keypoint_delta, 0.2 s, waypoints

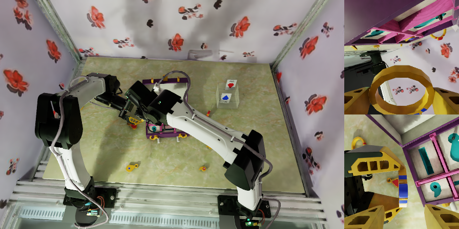R -89 609 328, -26 87 43, 89 38 -25, 37. L -116 661 351, 88 41 -26, 40 -31 87, 60. Camera 784, 1 88 47, 100 -1 0

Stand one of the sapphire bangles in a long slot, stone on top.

R506508506489493502495501499 L500500500498502496502498504
